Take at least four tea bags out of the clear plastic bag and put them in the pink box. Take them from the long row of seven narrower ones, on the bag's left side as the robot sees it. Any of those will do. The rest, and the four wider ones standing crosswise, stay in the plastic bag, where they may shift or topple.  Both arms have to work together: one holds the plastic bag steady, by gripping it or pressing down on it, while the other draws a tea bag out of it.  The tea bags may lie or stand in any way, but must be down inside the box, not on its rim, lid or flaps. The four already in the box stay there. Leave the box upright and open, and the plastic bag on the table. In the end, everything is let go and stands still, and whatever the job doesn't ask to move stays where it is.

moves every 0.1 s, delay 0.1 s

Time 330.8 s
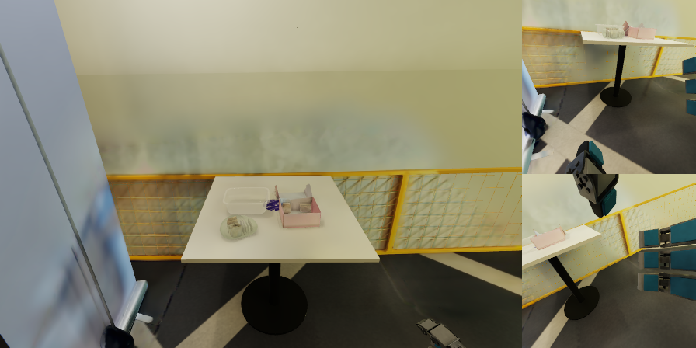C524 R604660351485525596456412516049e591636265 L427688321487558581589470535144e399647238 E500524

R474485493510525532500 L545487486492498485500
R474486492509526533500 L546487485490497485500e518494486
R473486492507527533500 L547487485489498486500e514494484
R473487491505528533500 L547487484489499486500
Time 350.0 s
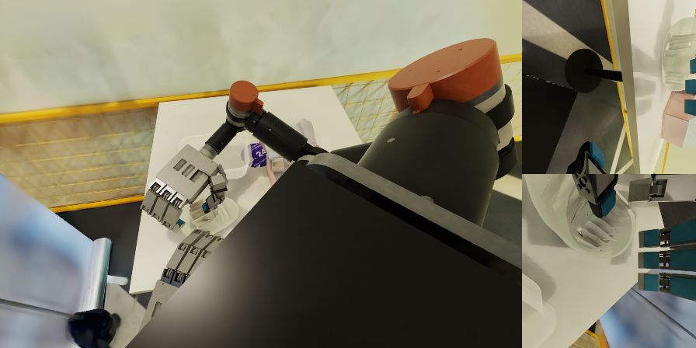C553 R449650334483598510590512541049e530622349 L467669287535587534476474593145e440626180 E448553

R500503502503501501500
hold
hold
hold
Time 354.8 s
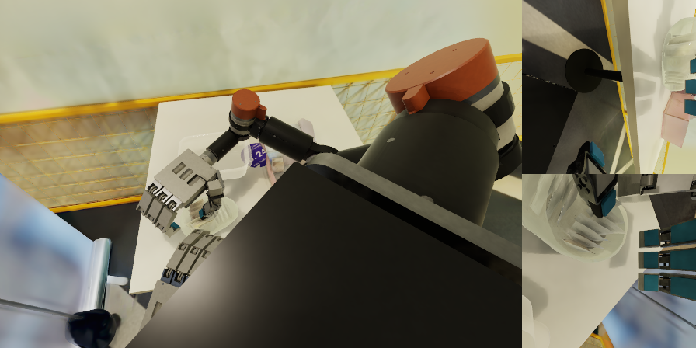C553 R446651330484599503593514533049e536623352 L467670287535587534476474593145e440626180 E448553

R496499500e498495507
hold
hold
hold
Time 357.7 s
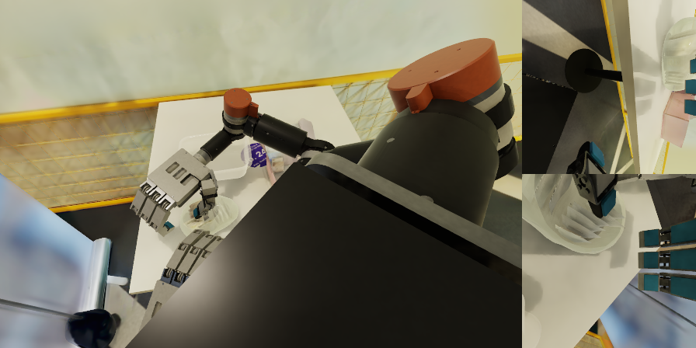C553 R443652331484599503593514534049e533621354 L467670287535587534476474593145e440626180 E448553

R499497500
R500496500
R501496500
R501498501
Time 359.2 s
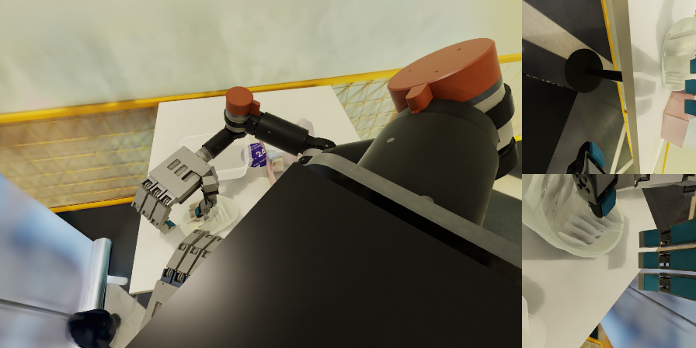C553 R445650331487599496594514532049e535621356 L467670287535587534476474593145e440626180 E448553

R508507501492501497500
R502511501
R500507500
R500503499
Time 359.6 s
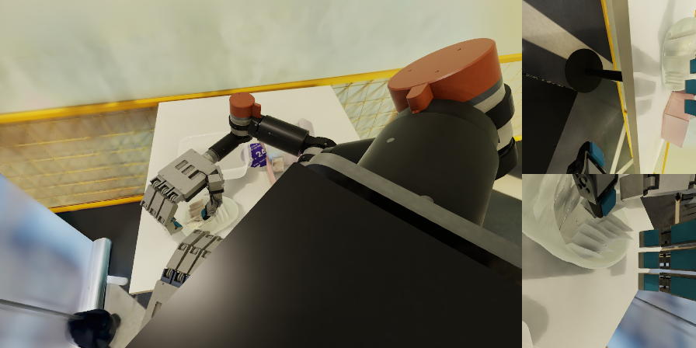C553 R448654332490599487594513530049e535621356 L467670287535587534476474593145e440626180 E448553

R501501497
R502500495
R501501496
hold
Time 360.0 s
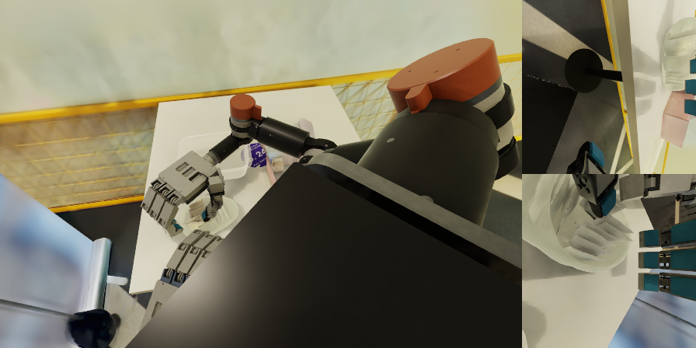C553 R448654330490599487594513530049e536621355 L467670287535587534476474593145e440626180 E448553

hold
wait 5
R500500500500500499492
R501500501500500499492
R501499501500500500491
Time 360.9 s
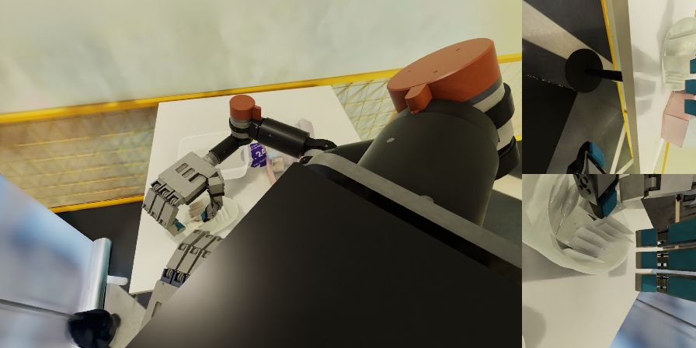C553 R448655330491599487595513530040e536621355 L467670287535587534476474593145e440626180 E448553

R500499500500500500490
hold
hold
R501497502
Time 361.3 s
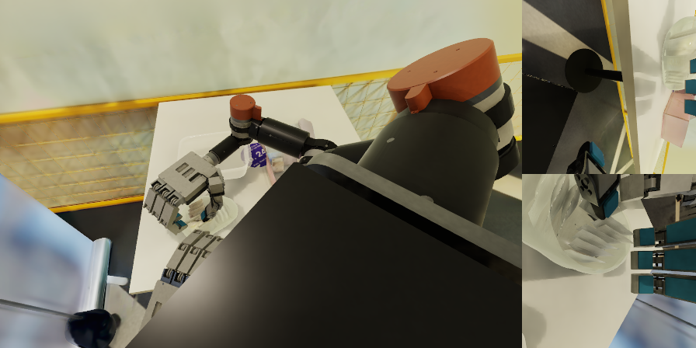C553 R448655330491599487595513530031e536621355 L467670287535587534476474593145e440626180 E448553

R502494503
R504493504
R505493505
R503487503
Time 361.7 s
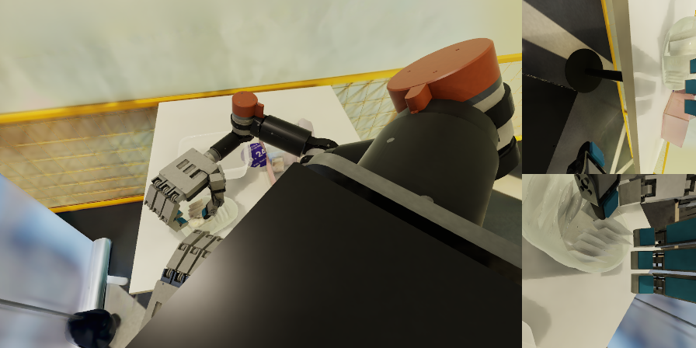C553 R449652331491599487595513530031e537621356 L467670287535587534476474593145e440626180 E448553

R501482501
R501477501
R500472500
R500474500
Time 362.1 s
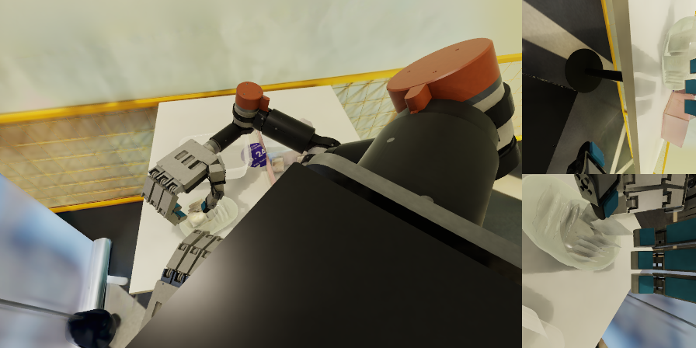C553 R450645332491599486595512530031e538621357 L467670287535587534476474593145e440626180 E448553

R500476501
R500483501
R500489500
R500494500
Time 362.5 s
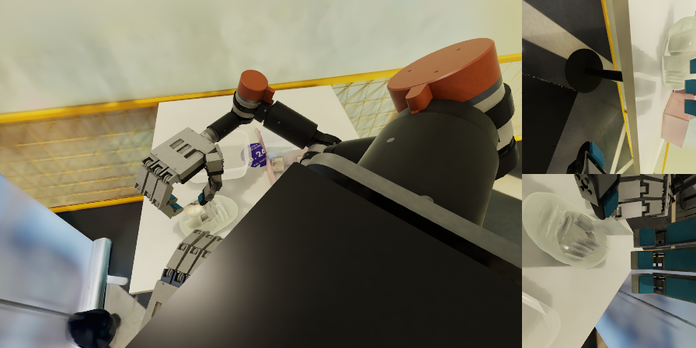C553 R450634332491599486595513530031e538620359 L467670287535587534476474593145e440626180 E448553

hold
hold
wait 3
R504499503
R508499507500501500500
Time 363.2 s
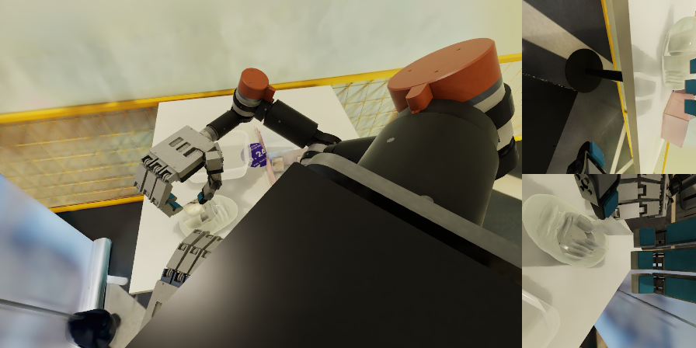C553 R451633332491599487595513530031e539620360 L467670287535587534476474593145e440626180 E448553

R514499513501503501500
R520498517501503501500
R527498523501504501500
R532498527502506501500
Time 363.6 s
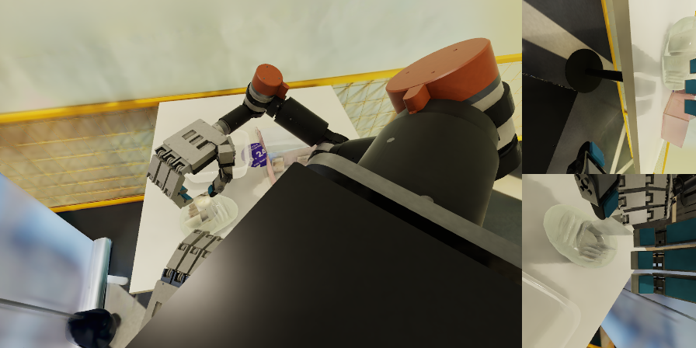C553 R456633337490599488595513527031e544622361 L467670287535587534476474593145e440626180 E448553

R538498532502506501500
R541498535502507502500
R542497537502508502500
R543497537502507501500
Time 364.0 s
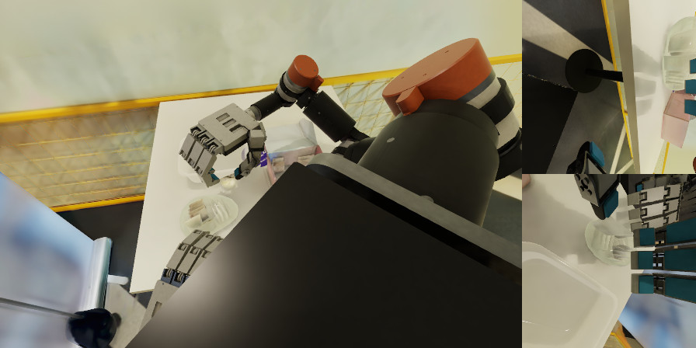C553 R475631352486599492597515517031e563624364 L467670287535587534476474593145e440626180 E448553

R543497537502507501500
R543497536502507501500
R546497532502506501500e531497500
R549497529502506501500e531496498
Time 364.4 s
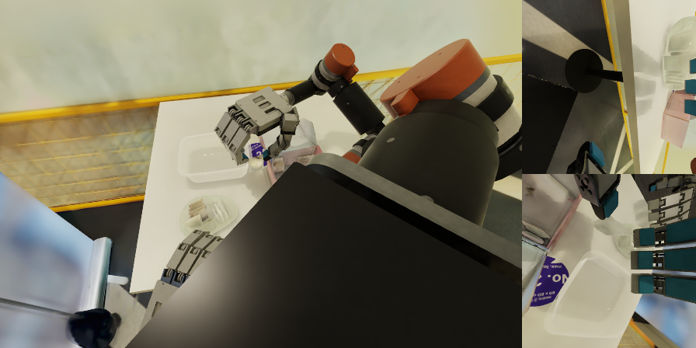C553 R495630368483599497598517508031e579622366 L467670287535587534476474593145e440626180 E448553

R550498523501504501500
R553500518
R550508515
R545516512
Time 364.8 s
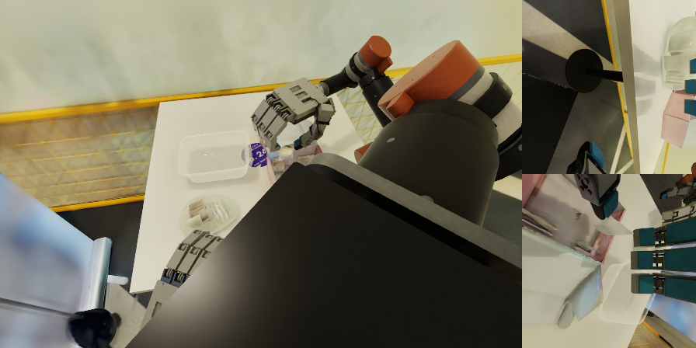C553 R517630377482598500598518505031e592620365 L467670287535587534476474593145e440626180 E448553

R526526506
R508535502
R502530500
R501523499
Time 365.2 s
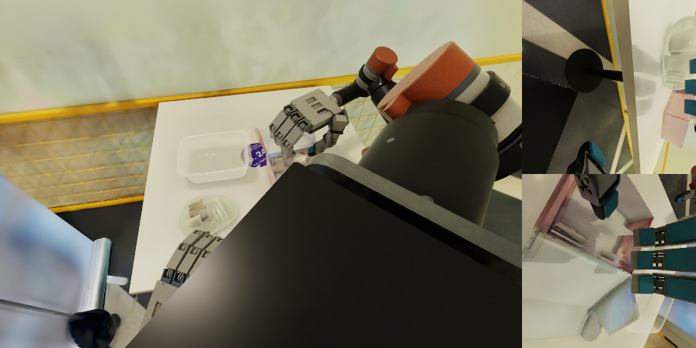C553 R527642379482598500598518504031e596619363 L467670287535587534476474593145e440626180 E448553

R500517499
R500512499
R500506500
hold
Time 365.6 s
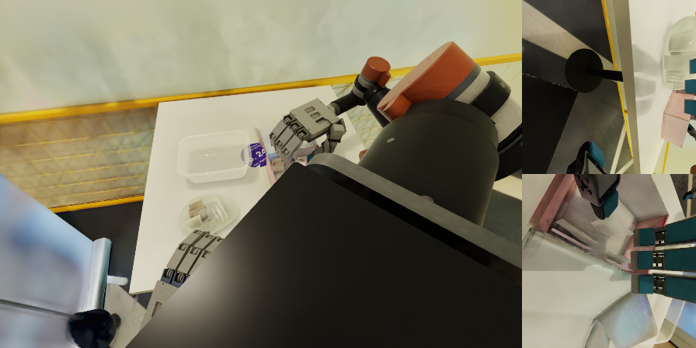C553 R527649379482598499598518504031e594621362 L467670287535587534476474593145e440626180 E448553

hold
hold
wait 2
R500500500500500500521
R500500500500500500521
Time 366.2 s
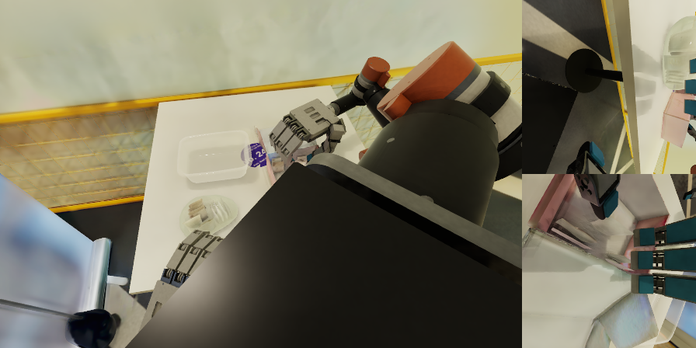C553 R527649379482598499598518504036e594621362 L467670287535587534476474593145e440626180 E448553

R500500500500500500509
hold
hold
hold
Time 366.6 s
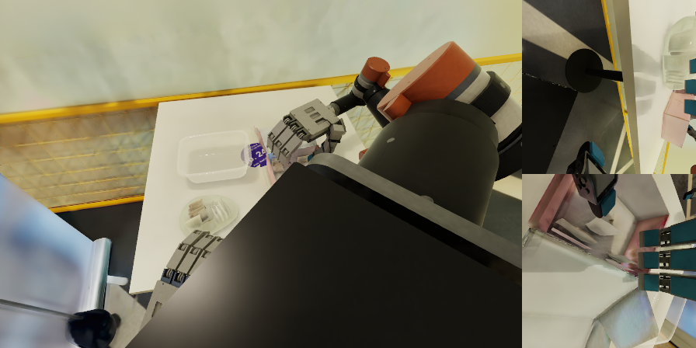C553 R527649379482598499598518504049e594621362 L467670287535587534476474593145e440626180 E448553

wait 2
R500495500
R500490500
R499483499
R498477499
R486481492499498500500
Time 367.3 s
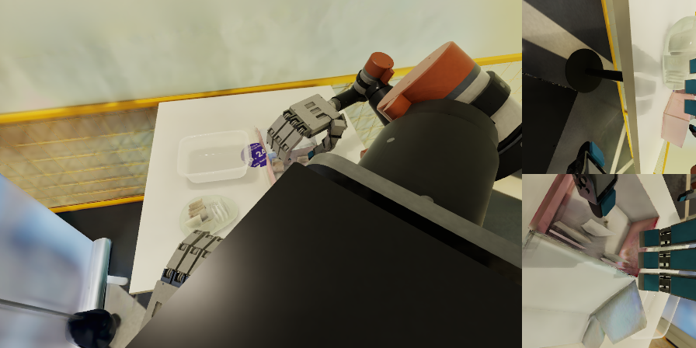C553 R527643379482598499598518504049e594620362 L467670287535587534476474593145e440626180 E448553

R474486485499497500500
R465493479499497500500
R459499474499496500500
R456500472498495500500
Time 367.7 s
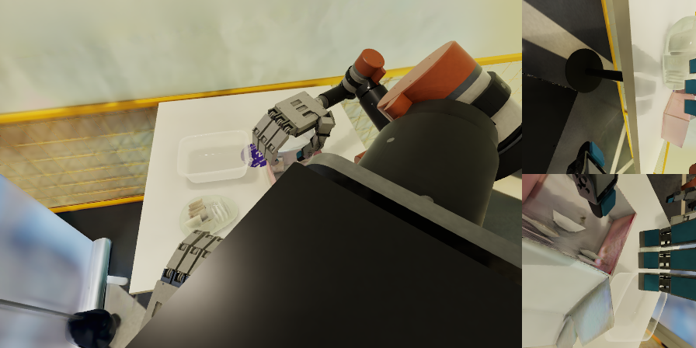C553 R517638373483598497598517507049e591622362 L467670287535587534476474593145e440626180 E448553

R455500472498496500500
R455500472498496500500
R456500472498495500500
R456499472498495501500
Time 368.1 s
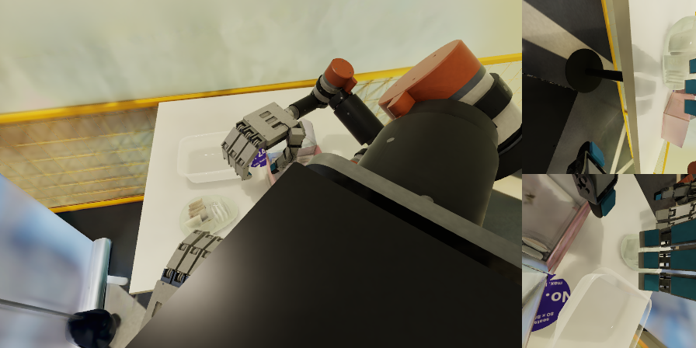C553 R494639360484598492598517513050e576626360 L467670287535587534476474593145e440626180 E448553

R455499472498496501500
R455501472498496500500
R456503472498495500500
R456505473499496500500
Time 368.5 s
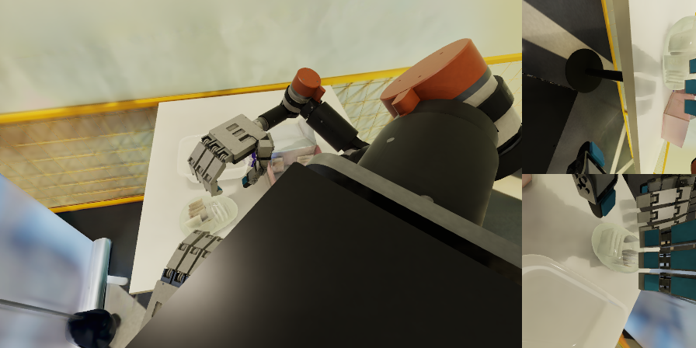C553 R477639350484598489597518518050e563628358 L467670287535587534476474593145e440626180 E448553

R457507473499497500500
R463508476
R468509479499498500500
R474508483
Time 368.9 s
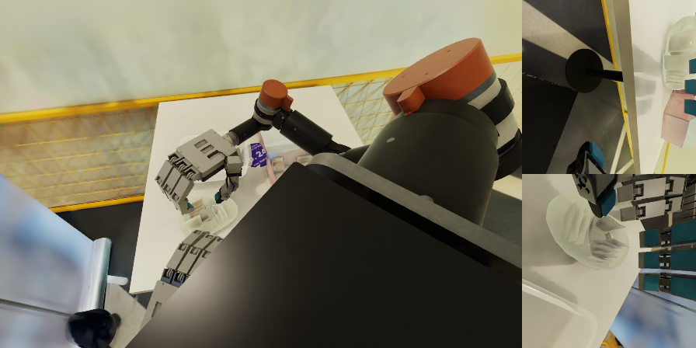C553 R456643338484598487596519522050e546626355 L467670287535587534476474593145e440626180 E448553

R478507487
R485505490499499500500
R490503493
R495501497
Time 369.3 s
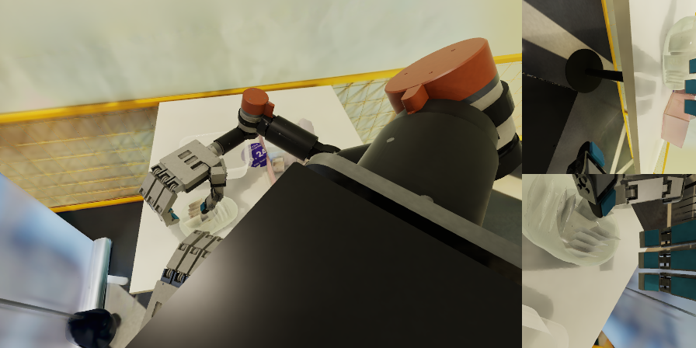C553 R448646333484598485595519524050e539625353 L467670287535587534475474593145e440626180 E448553

hold
hold
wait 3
R499504500499501498500
R499508500497501497500
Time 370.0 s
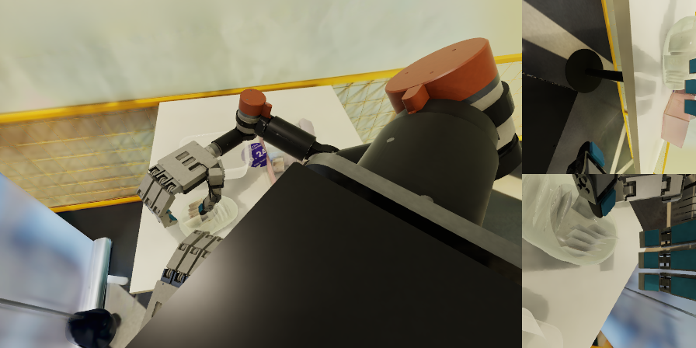C553 R447646332485598485595519523050e538624353 L467670287535587534475474593145e440626180 E448553

R499512500496502498500
R498514500496502498500
R498513499498501498500
R499511500
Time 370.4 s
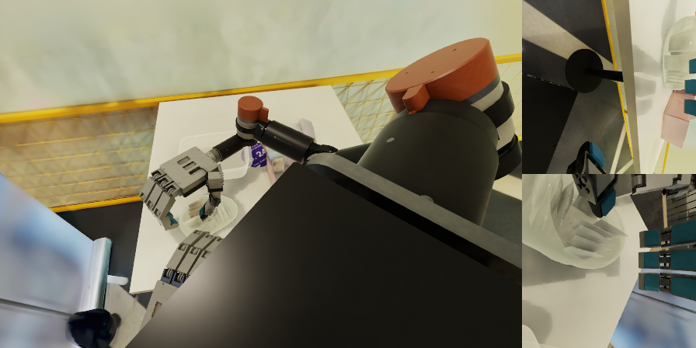C553 R446652332488597480597516520050e537624352 L467670287535587534475474593145e440626180 E448553

R500507499
R500503499
hold
hold
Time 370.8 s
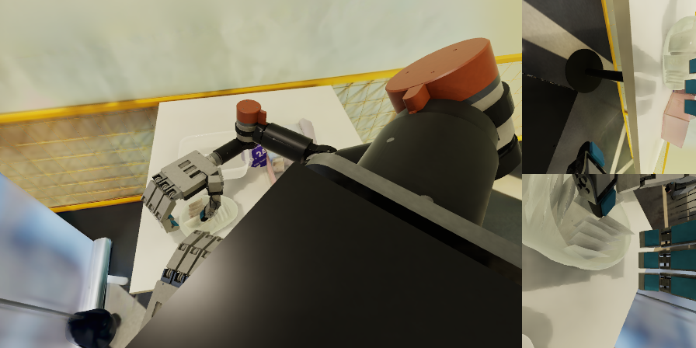C553 R446655332488597480597516520050e537624352 L467670287535587534475474593145e440626180 E448553

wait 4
R499500500500500500492
R499500500500499500492
R500499500500499500488
R499499500500500500489
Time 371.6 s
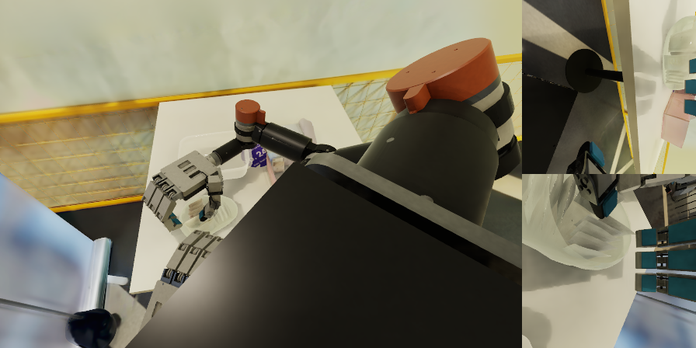C553 R446655332488597480597516521036e536623352 L467670287535587534475474593145e440626180 E448553

hold
hold
R502497500
R503494501
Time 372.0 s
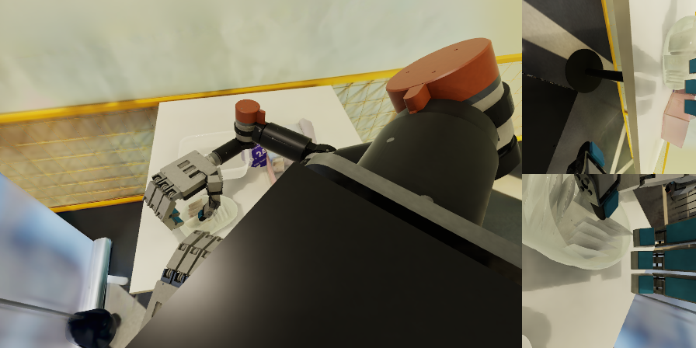C553 R446655332488597480597516520030e536624352 L467670287535587534475474593145e440626180 E448553

R504493503
R506493503
R504488502
R501483501
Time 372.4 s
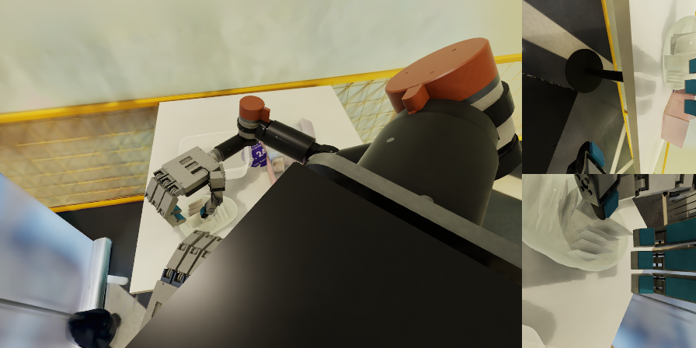C553 R448651333488597480597516521031e538624352 L467670287535587534475474593144e440626180 E448553

R500477500
R500472500
R500474501
R499476501
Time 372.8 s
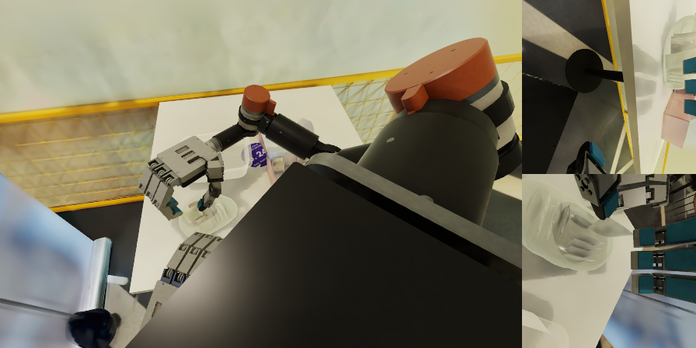C553 R448640333488597480597516521031e539624353 L467670287535588534475474593143e440626180 E448553

R499483501
R499489500
R500494500e503498505
Re503498505
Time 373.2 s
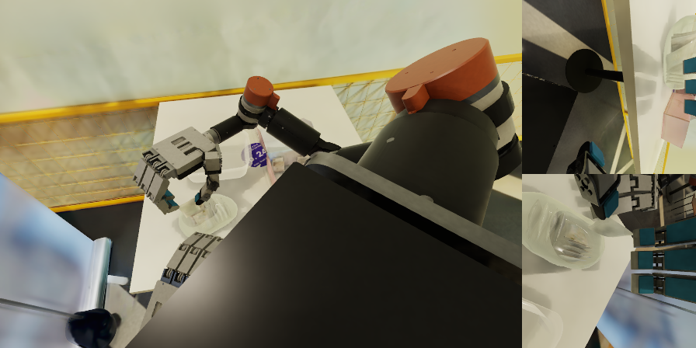C553 R448634333488597480597516521031e539624354 L467670287535588533475474593143e440626180 E448553

hold
hold
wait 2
R504500503 L500495501
R508499506500501500500 L500490501
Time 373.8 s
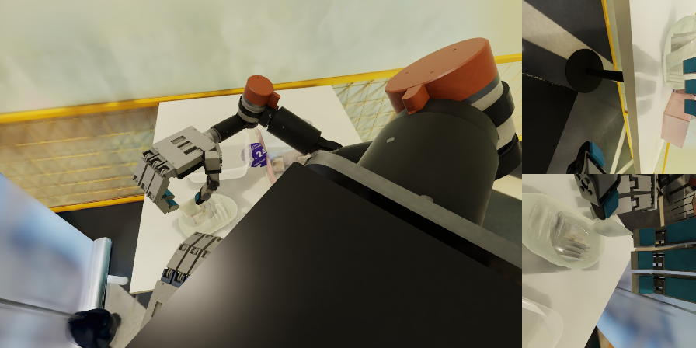C553 R449634333488597480597516521031e541624356 L467669287535587533475474593143e440626180 E448553

R515499511501503500500 L501487501
R522499515502504500500 L501486502
R529498520503505500500 L500488504
R534498524503505501500 L500489505e495502496
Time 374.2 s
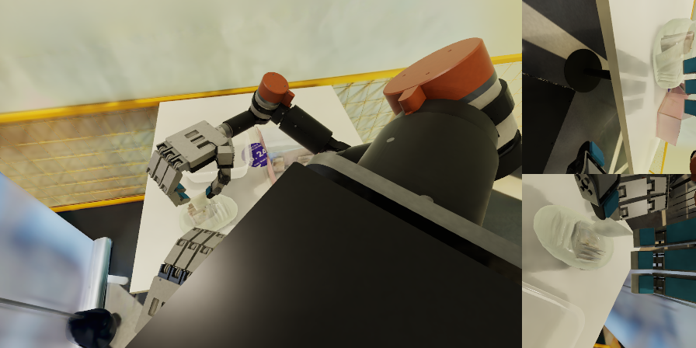C553 R455633337487598482597516517031e547625356 L467664288535587533475474593143e443627176 E448553

R539498527503506501500 L500494503e492502496
R544497530503507500500
R546498532504507500500
R546497532504508500500
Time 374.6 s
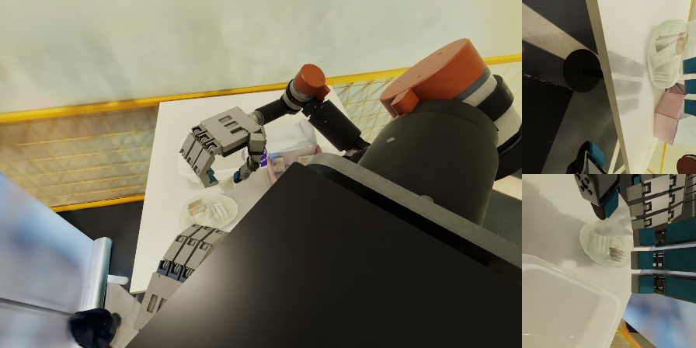C553 R475631350485598489598516508031e566627358 L467662289535587533475474593143e441628175 E448553

R546497532503508501500
R546498531503507501500e535497498
R548498528503506500500 Le493502498
R549497526503506500500 Le492502497
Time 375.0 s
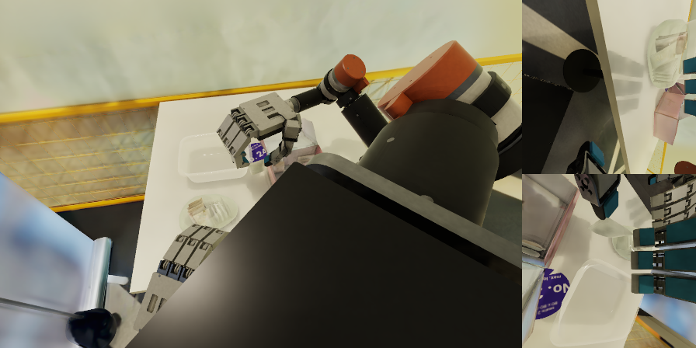C553 R493630362483598495599517499031e581627358 L467662289535587533476474593143e441628175 E448553

R551498521501503500500
R553499517
R549507515
R546515512
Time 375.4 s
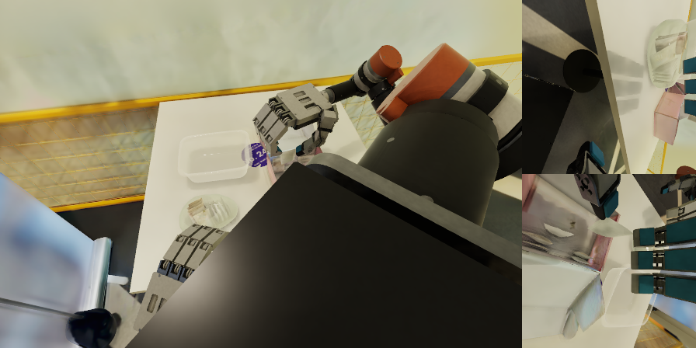C553 R518630371482598498598518496031e597623357 L467662289535587533476474593143e439628175 E448553

R527525507
R508534502
R502529500 Le492502498
R500523499 Le492502498
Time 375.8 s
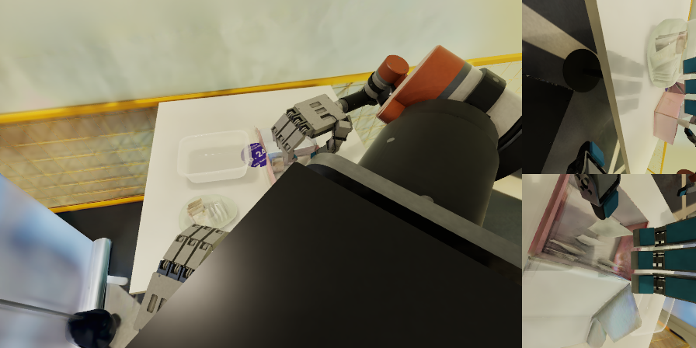C553 R528642374483598499598517495031e600622354 L467662289535587534475474593143e439628175 E448553

R499517499
R500512500
R500506500
hold
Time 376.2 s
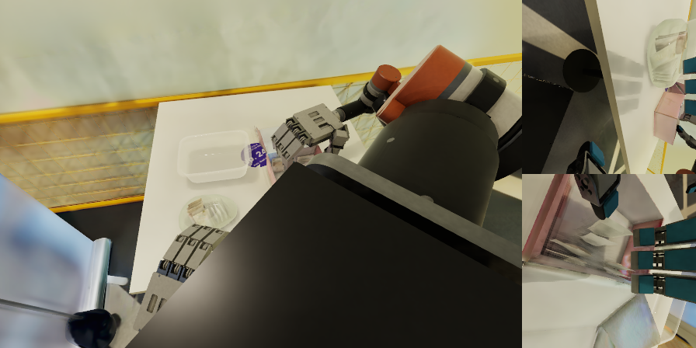C553 R528649374483598498598517495031e599624353 L467662289535587534476474593143e437629175 E448553

hold
hold
hold
hold
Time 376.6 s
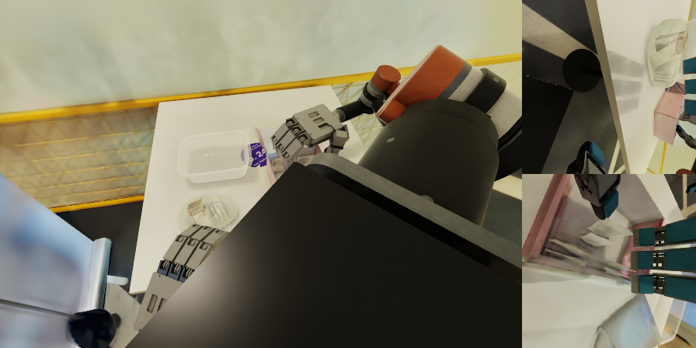C553 R528649374483598498598517495031e599624353 L467662289535587533476474593143e437629175 E448553

R500500500500500500521
R500500500500500500521
R500499500500500500509
hold
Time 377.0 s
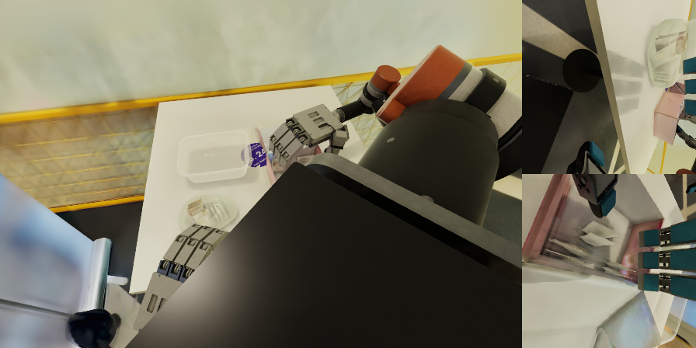C553 R528649374483598498598517495049e599624353 L467662289535587533476474593143e437629174 E448553

hold
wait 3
R500495500
R500489500
R498482499
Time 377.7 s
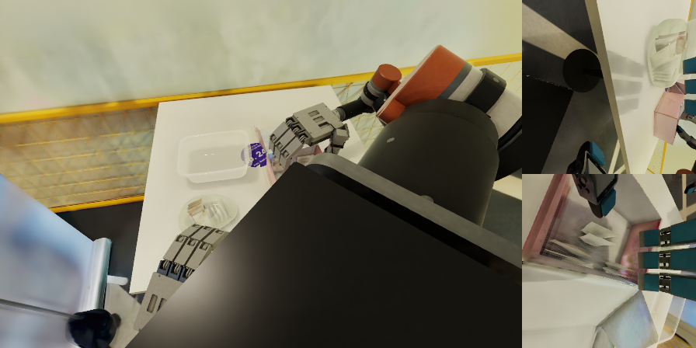C553 R528647374483598498598517495049e599624353 L467662289535587533476474593143e437629175 E448553

R496476499
R482481492501497500500
R468488486501494500500
R458495481500493500500
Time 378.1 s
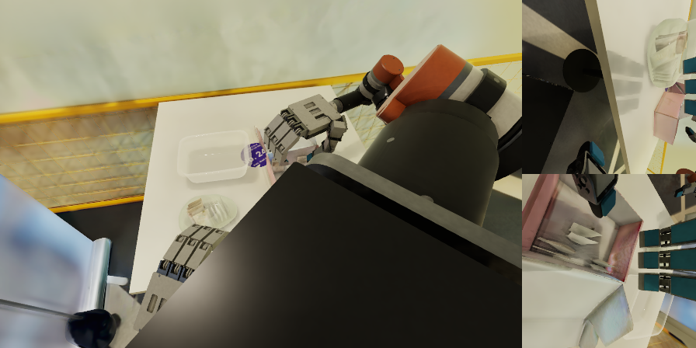C553 R522639371483599498599517498049e597623355 L467662289535587533476474593143e437629174 E448553

R452499478499492500500
R450499477499491500500
R449499478500492500500
R449499477500492500500
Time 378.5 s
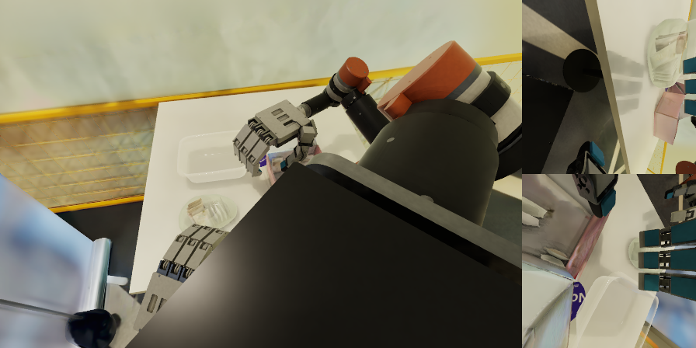C553 R501638362484599495598516510050e581626358 L467662289535587533475474593143e437629174 E448553

R450500476500491500500
R450500477500491500500
R449500477499492499500
R450504477499493499500
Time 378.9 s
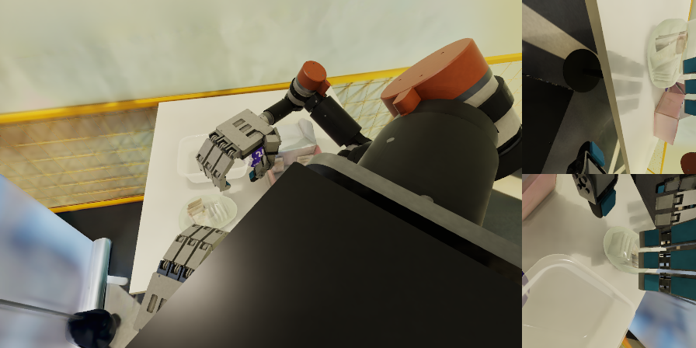C553 R479639353486599492596515522050e561626361 L467662289535587533475474593143e437629175 E448553

R451507477500493500500
R456508479500494500500 L497501504499501501500
R461509482500496500500 L494503508
R469509485499497500500 L495506506
